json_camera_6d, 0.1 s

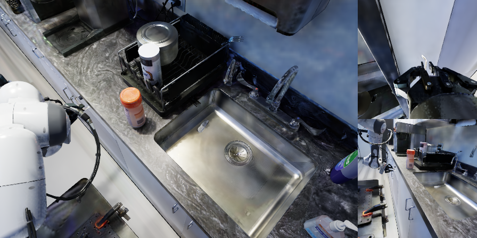R -483 -55 1132, 47 -46 75, -29 72 63, 21. Camera 798, 1 -54 -84
{"arm": {"position": [-0.483, -0.055, 1.132], "rotation": [0.831, 0.516, -0.208, -0.291, 0.722, 0.627], "gripper": 0.021}}

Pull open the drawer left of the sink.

{"arm": {"position": [-0.484, -0.060, 1.136], "rotation": [0.839, 0.504, -0.208, -0.282, 0.727, 0.626], "gripper": 0.000}}
